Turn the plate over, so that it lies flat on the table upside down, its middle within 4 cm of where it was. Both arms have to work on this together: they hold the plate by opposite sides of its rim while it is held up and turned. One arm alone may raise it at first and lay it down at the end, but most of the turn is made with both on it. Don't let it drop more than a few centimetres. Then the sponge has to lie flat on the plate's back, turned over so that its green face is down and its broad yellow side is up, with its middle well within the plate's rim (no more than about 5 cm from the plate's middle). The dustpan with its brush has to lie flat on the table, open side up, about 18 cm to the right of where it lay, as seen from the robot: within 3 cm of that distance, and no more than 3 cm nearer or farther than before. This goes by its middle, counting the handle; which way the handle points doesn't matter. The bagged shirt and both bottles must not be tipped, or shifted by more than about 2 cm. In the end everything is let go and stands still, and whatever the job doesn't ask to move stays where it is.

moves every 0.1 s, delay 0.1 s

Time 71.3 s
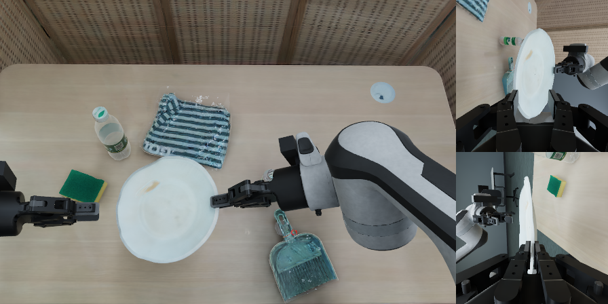C569 R498656289408538491538592504005e576564199 L443655285594532509532405504040e423560194

R500504503
R500504503
R500503502
R500501502
R499499503
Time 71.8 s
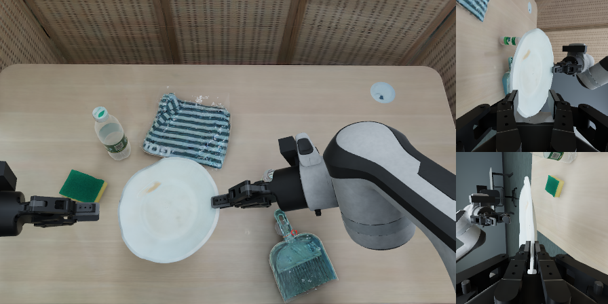C569 R498658289408539491539592504005e576564200 L443655285594532509532405504040e423560194

R499498503
R499497503
R499497503
R499498502
R499498501
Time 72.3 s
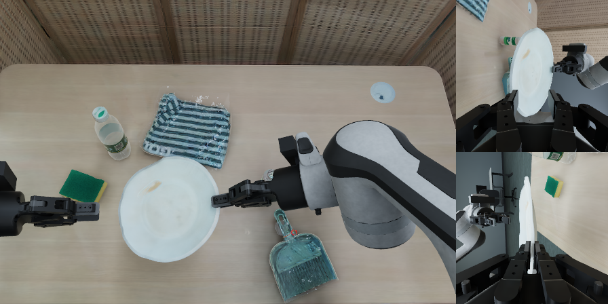C569 R499658290408539491539592504005e575563200 L443655285594532509532405504040e423560194

hold
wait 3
R501499500498500505495 L503502500500500500494
R502497500497499510495 L506502501500500500494
R503496500496499515495 L509503501500500500495
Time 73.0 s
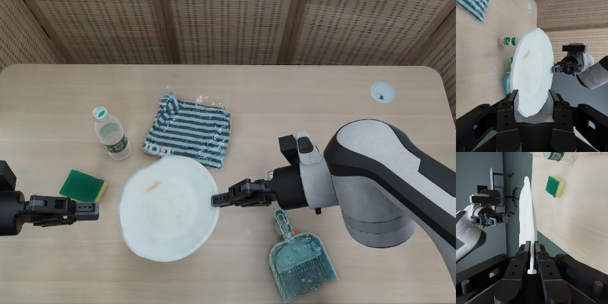C569 R498657290408539491538592504005e576563200 L443655285594532510532405503039e423560194

R504497502496499517495 L512503501
R503500503497499512495 L513504501
R501502502499499506495 L514505501
R498501502 L517508501500500501494
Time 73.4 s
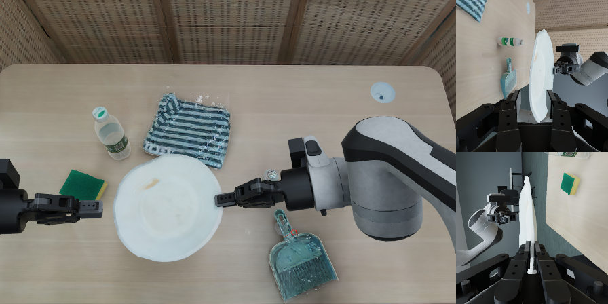C569 R500656290403523489524597500005e574562207 L445654286595531509531405503034e423560195

R496497500 L519510500500500502494
R497495499 L519511500500500502495
R498495498 L518511499
R498496498 L515510499
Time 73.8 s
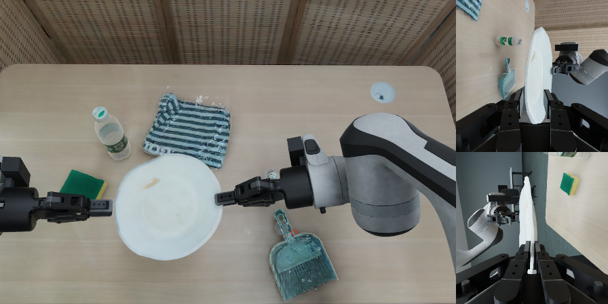C569 R500657291403523488523597500005e573562210 L449655287595531509530405503028e424560195

R499498498 L512509498
L511508498
L511508498
L508507498501499502472
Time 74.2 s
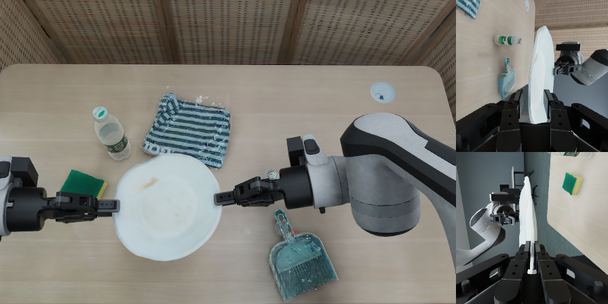C569 R500656290403522488522598500005e573562210 L452656287595531508530405504028e424559196

L505506498501499502472
L503506498501499502474
L503505498501499502490
L503505497
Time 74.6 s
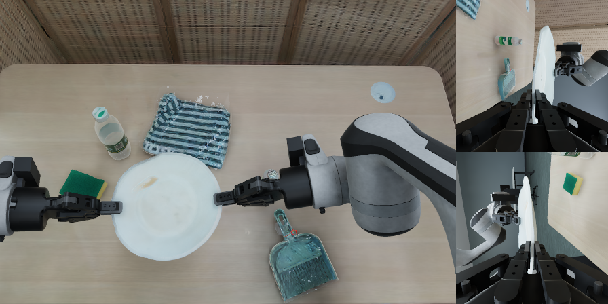C569 R499656290403522488522598501005e573562210 L453657287595531509530405504004e424559196

L503505497
L503505497
L503505497
L503504497
L503502498
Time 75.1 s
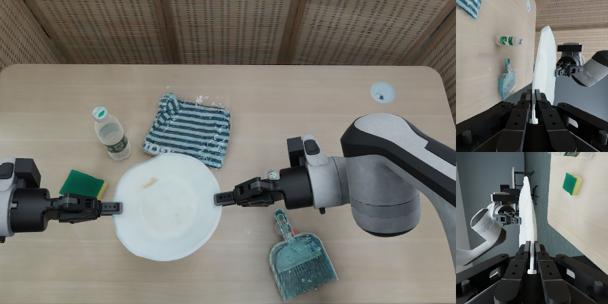C569 R500656290403522488522598500005e572562209 L453658287595531509531405505004e424559196

L503501498
L502500498
R499498500 L502499498
R499498500 L502498498
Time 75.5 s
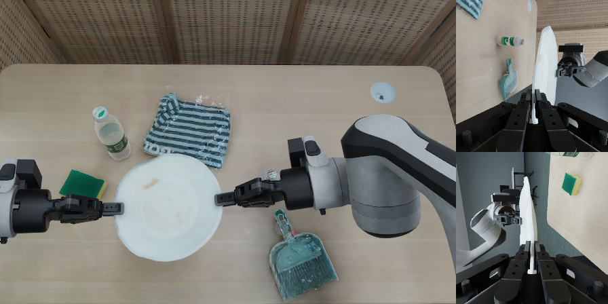C569 R500657290403522489522598500005e572562209 L453658287594532509531405504004e424560196

R499498500 L502498498
R499498500 L502499498
R499498500 L502499499
R499498500 L502499499
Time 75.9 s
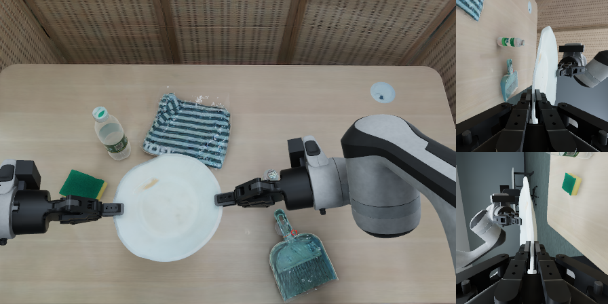C569 R500657290403522489522598500005e572562209 L453658286594532510532405503004e424560194

R499498500 L502499499
R499498500 L502499499
R499498500 L502499499
R500498500497499500495 L501499499497501499496
R500498500495499500495 L500499499495501499496
R500498500489499499495 L500499498489501498496
R500498500483499499495 L500499498483501498496
R500499500474499498495 L499500498474502497496
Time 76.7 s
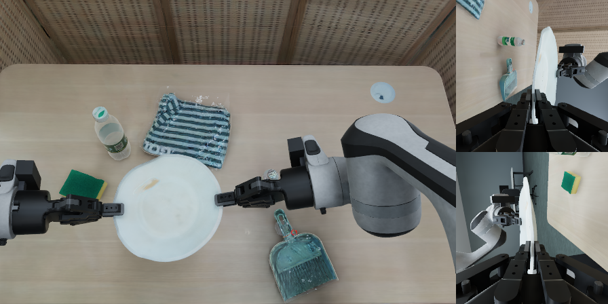C569 R500656290403522488523597496005e572562210 L453658286594532510531405508004e424560194

R499500501467499497495 L499500498467503496496
R499503502461499497495 L498502498461504495496
R499505503457499496495 L498505499456505494496
R498507503455498495495 L498507500454505494496
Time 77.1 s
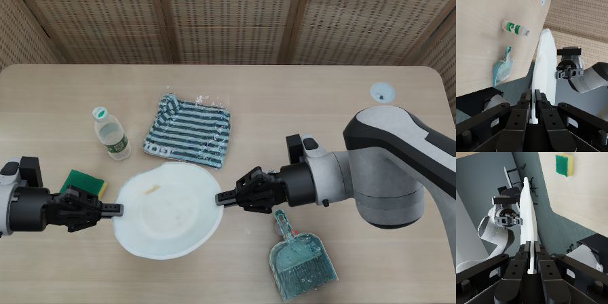C569 R500654289403519482524591466005e570561213 L454656285595531503528411536004e424560197

R498509504454498495495 L497509501452505494496
R497509504454498495495 L496508502452505494496
R496509505454498495495 L496508502453505493496
R495508505454499495495 L495507503453505493496
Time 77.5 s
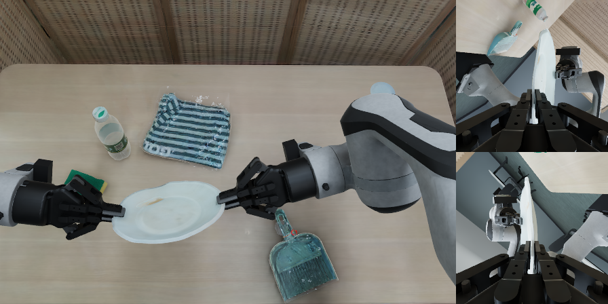C569 R501654289404513474528565430005e563561222 L454656284597523491522435572004e422560207

R495508505454499496495 L494506503453505493496
R494508505454500496495 L493505503453505493496
R493508505454500496495 L492504504453505493496
R493508505454500496495 L492503504453504493496
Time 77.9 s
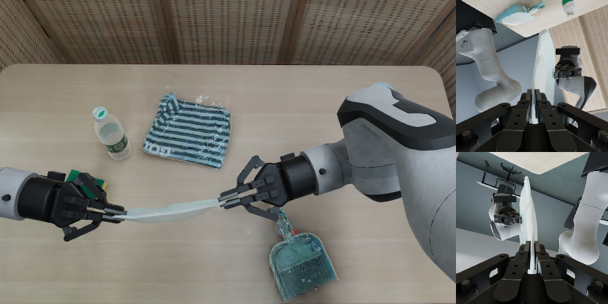C569 R501654289405505469531525408005e556562231 L455656283598511482520473594004e419562219

R494507505454500496495 L493503504453503493496
R495507506455500496495 L494503505454503492496
R496507506455501496495 L494503507454502492496
R496507507455501496495 L495503508454501492496
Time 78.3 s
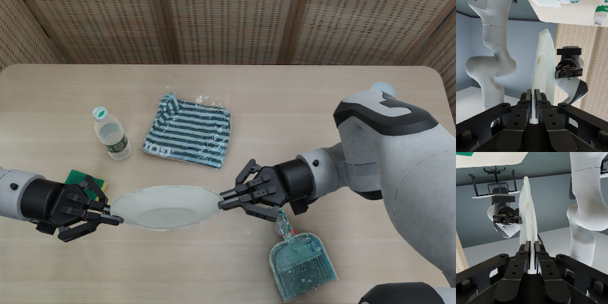C569 R501654289405495469532480407005e550564239 L454655282598497479521517596004e417565228

R496507507455501496495 L494503509454501492496
R495507506455501496495 L494503509454501492496
R495507505455501496495e492509518 L494503508454500492496
R495508503454502496495e495507514 L494503507454500492496
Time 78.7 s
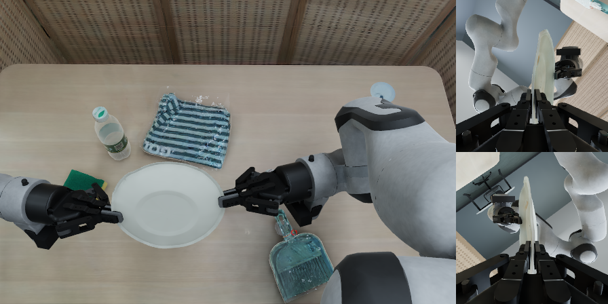C569 R501654290405486473530439426005e547566244 L454654283597484484523557579004e415568234

R496508501454502496495 L494503505454499492496
R496507499456502497495 L494503505455499492496
R496507499458502497495 L494503505457499493496
R495507498463503498495 L494503505462499493496
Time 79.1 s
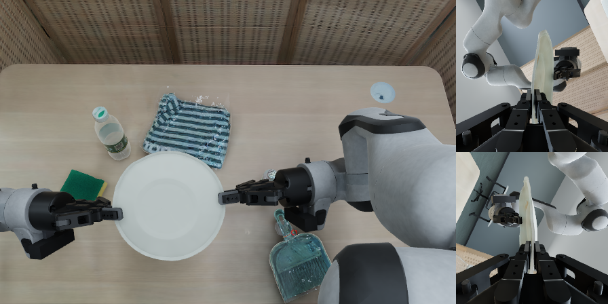C569 R501655291404481481525411461005e547567245 L454654284596474494526585545004e414569236

R495506498467503498495 L494503505466499494496
R496506498473503498495 L494503505472498495496
R496505498477503498495 L494502506477498495496
R496504498484503499495 L494502506483498496496
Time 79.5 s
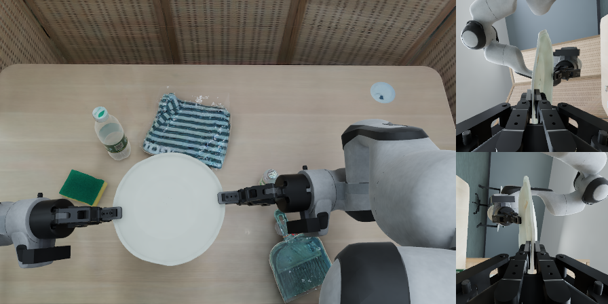C569 R501656291403479487522403492005e547567245 L454654284595470503529594515004e414569236

R496503498488503499495 L494501506488498497496
R496503498493503499495 L494501506492498498496
R496503498496503499495 L494501506495498499496
R496502498498503499495 L494501506497498499496
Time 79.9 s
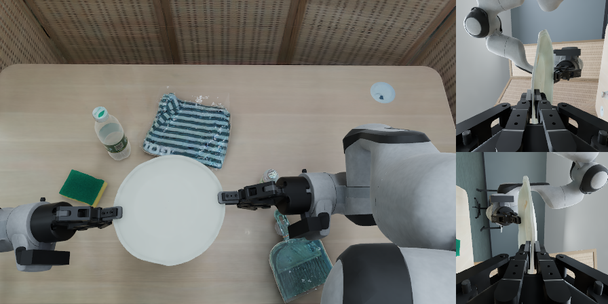C569 R501656291403478490522402503005e547567245 L454655284595468507531595505004e414569236

R496502498498503500495 L494501506498498499496
R496502498 L494501506
R496503498 L494501506
R496503498 L494501506
R496503498 L494501506
R496503498 L494501506
R496503498 L494501506
R496503498 L494501506
R496503498 L494501506
R496503498 L494501506
R496503498 L494501506498498499536
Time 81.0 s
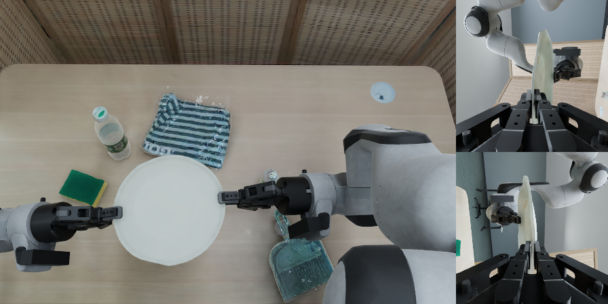C569 R501656291403478490522402504005e548567245 L454655284595468507531595504004e414569236

R496503498 L494501506498498499536
R496503498 L494501506498498499536
R498503499 L493500505498498499522
R501503501 L491500505498498499509
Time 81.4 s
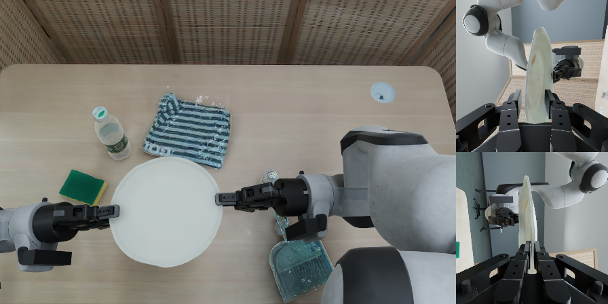C569 R499656290403477490522403504005e547567244 L455655285595468508531595504035e414569236

R503503502 L491500504
R504501503 L491500503
R504500503 L492500502
R503500502 L494500502
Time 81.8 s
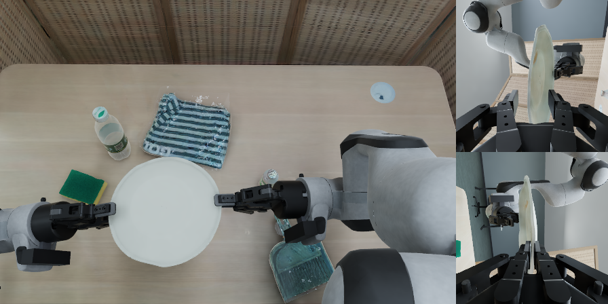C569 R499657290403478492522403505005e547567244 L454655285594468509532595503040e413569236

L497500501
hold
hold
L493503499
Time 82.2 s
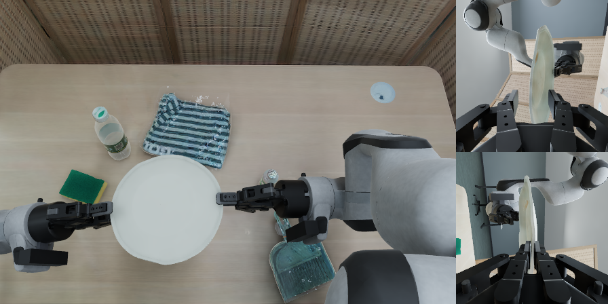C569 R500656291403478493522402504005e548566244 L453655286594468511532595503040e413569236

L485506499
R492508500500500497495 L470512497
R485516501500501494495 L456517494
R468533502501503488495 L456519496507507506540
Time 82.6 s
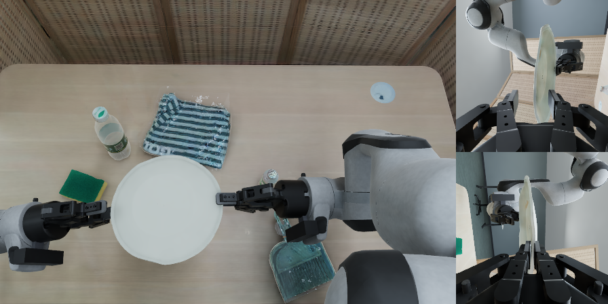C569 R499658291402480494520402504005e547566244 L449655286594468511532595503040e411571237

R454546503501505483495 L462519501514512511540
R442557502502505480495 L469519506522518516540
R437562500502505478495 L474517510526522518530
R438563500503505478495 L475518512528524520517
